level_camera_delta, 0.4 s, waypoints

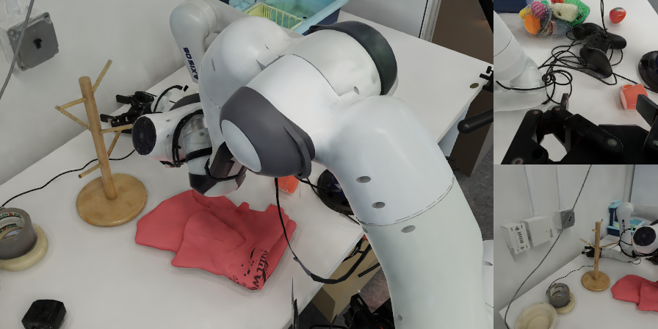R -9 848 947, 50 61 61, 78 0 -63, 87. Camera 974, 0 69 72, 100 0 0

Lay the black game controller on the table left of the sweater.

R608567620503509498500
